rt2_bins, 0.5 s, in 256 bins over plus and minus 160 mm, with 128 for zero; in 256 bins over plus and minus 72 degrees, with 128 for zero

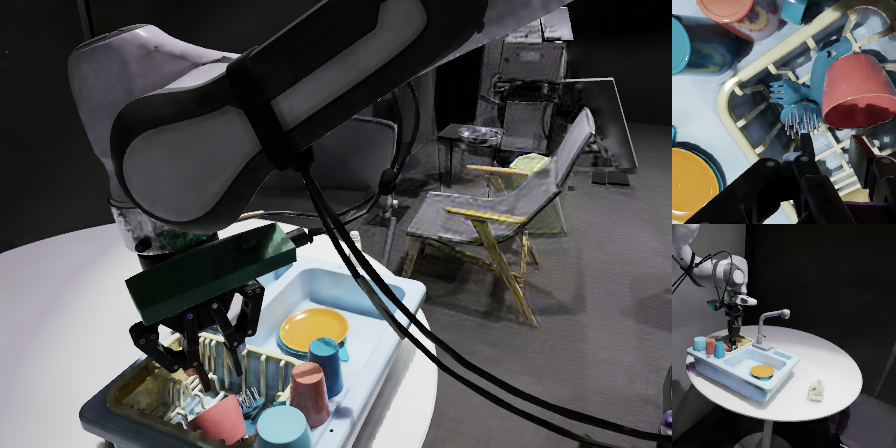R 660 149 114, -12 -8 -99, 51 85 -13, 28. Camera 344 479 497, 42 -80 -43, -89 -46 0

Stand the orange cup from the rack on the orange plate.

0 120 131 121 128 127 129 169
